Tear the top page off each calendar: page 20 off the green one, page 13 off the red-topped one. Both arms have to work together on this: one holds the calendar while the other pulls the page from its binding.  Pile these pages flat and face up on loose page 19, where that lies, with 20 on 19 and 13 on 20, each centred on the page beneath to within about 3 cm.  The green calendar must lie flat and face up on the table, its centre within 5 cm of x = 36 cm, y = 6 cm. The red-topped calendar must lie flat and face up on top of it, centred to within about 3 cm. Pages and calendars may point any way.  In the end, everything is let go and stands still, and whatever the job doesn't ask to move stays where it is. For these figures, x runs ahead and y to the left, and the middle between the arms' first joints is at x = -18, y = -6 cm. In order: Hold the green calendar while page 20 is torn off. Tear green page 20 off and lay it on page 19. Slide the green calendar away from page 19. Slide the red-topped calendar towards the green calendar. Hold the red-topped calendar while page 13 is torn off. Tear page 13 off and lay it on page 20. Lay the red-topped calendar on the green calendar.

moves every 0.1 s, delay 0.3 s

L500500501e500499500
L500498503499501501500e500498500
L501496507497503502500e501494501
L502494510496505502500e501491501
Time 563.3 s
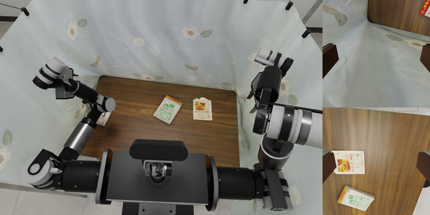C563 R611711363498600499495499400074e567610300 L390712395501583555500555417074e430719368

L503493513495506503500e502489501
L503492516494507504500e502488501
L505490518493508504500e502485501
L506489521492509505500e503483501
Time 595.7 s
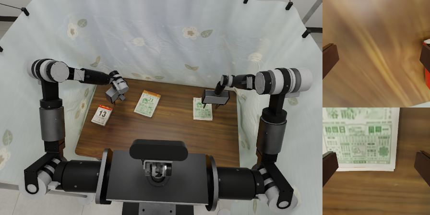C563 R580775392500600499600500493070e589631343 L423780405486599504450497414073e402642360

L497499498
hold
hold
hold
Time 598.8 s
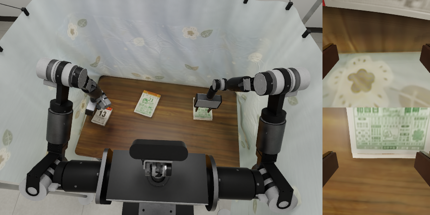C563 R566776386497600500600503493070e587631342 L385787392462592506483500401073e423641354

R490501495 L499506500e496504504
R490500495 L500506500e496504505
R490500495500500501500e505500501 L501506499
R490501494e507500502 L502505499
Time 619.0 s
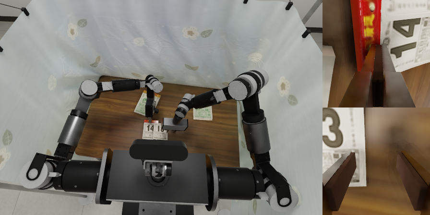C563 R516787356489599504599511499037e571643345 L483789373497588452495452413000e414695375

R497500499501501501500
R497500498
R498500499e504503504
R498500499501500501500e506504506
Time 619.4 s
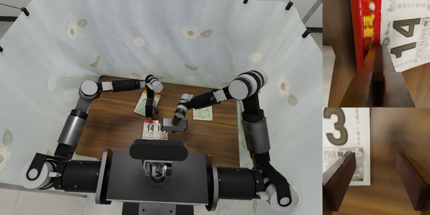C563 R514787355487599505599513498037e572644346 L483789373497588452495452413000e414695375

R497500499
R498500499
R498500499
R498500499500500501500
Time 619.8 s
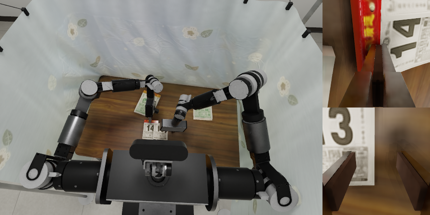C563 R513787355486599507599514499037e572644347 L483789373497588452495452413000e414695375

R498500499
R498500499501500501500
R498500499
R498500499e504504504
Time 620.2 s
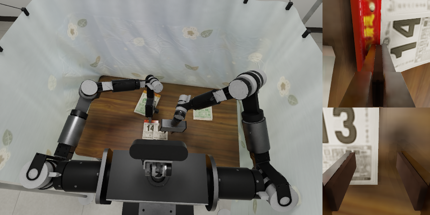C563 R512787355486599507599515499037e572644347 L483789373497588452495452413000e414695375

R498500499e505505506
R498500499
hold
hold
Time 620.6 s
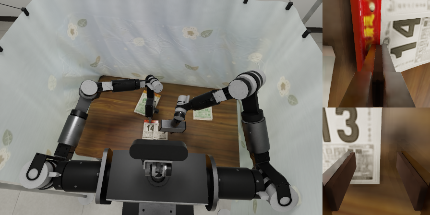C563 R511787354485599508599515499037e572645347 L483789373497588452495452413000e414695375

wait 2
R500504500499501499487
R500508500498501498487
R500509500498500499494
R500509500498500499500e505514511
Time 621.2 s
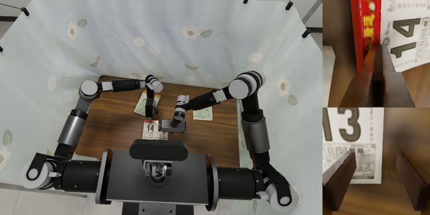C563 R511788354486599507599515498030e573646348 L483789373497588452495452413000e414695375

R500507500e505512510
R499505499
R500503500
R500503500
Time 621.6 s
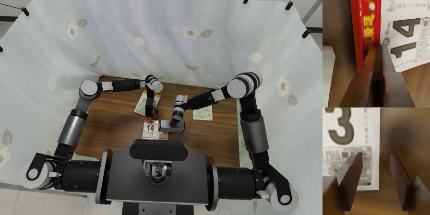C563 R511791354487599505599513498025e573650351 L483789373497588452495452413000e414695375

R500503500
R500502500e504506505
R500501500500500500475e505505505
R500501500499500500475
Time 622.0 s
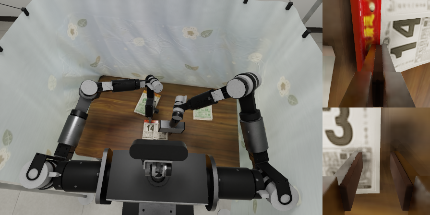C563 R511793354487599504599513497025e574652352 L483789373497588452495452413000e414695375

R500500500500500500493
R500500500500500500493
R501500500500500500493
R501495499
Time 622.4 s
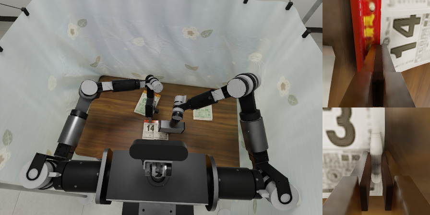C563 R511793354487599504599513497008e575653353 L483789373497588452495452413000e414695375

R503490498
R505488498
R506488497
R504492498
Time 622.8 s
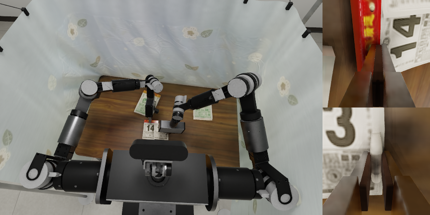C563 R512791354487599504599513498008e576652353 L483789373497588452495452413000e414695375

R505493499
R508490498e514497504
R505493499e513501505
R505494499
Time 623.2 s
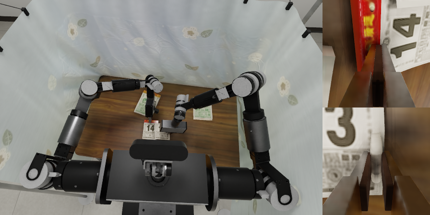C563 R514787353487599504599513498008e579649352 L483789373497588452495452413000e414695375

R509492499
R507494500
R504498500
R503499500
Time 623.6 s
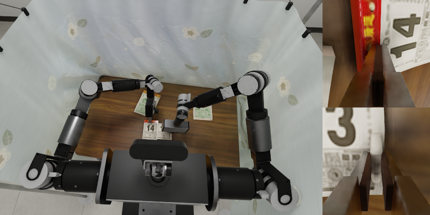C563 R517784352487599504599513497008e583647353 L483789373497588452495452413000e414695375

R502499500e508505505
R502499500e508506506
R501499500
R502499500
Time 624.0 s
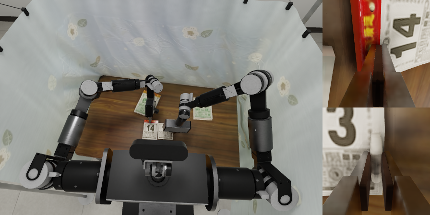C563 R519783352488599504599513498008e585647353 L483789373497588452495452413000e414695375

R502499500
R502499500
R502499500
R503499500e507504505
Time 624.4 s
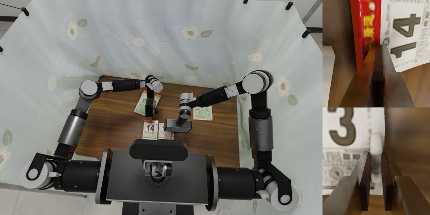C563 R520783352487599504599513497008e588648354 L483789373497588452495452413000e414695375

R503499501e508505505
R501499500
hold
hold
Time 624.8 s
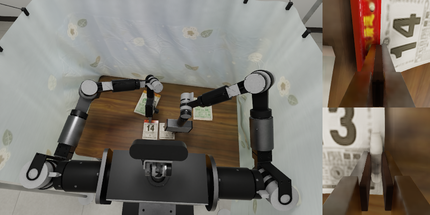C563 R521782352487599504599513497008e589648354 L483789373497588452495452413000e414695375

hold
hold
hold
hold
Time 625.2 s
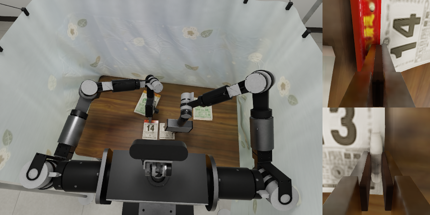C563 R521782352487599504599513497008e590648355 L483789373497588452495452413000e414695375

hold
hold
hold
hold
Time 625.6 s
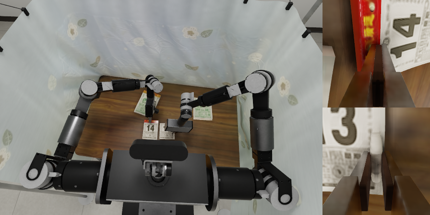C563 R521782352487599504599513497008e590648355 L483789373497588452495452413000e414695375

hold
hold
hold
hold
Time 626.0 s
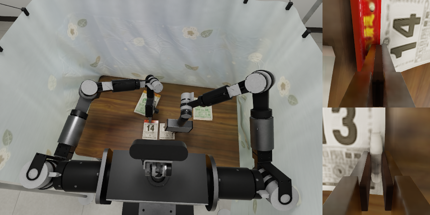C563 R521782352487599504599513497008e590648355 L483789373497588452495452413000e414695375

hold
hold
hold
hold
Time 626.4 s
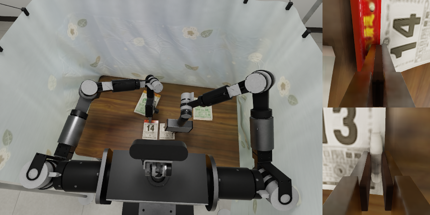C563 R521782352487599504599513497008e590648355 L483789373497588452495452413000e414695375

hold
hold
hold
hold
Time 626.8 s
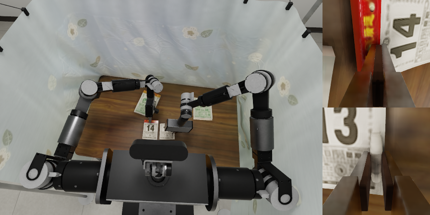C563 R521782352487599504599513497008e590648355 L483789373497588452495452413000e414695375

hold
hold
hold
hold
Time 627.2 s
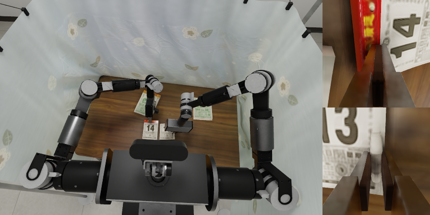C563 R521782352487599504599513497008e590648355 L483789373497588452495452413000e414695375

hold
hold
hold
hold
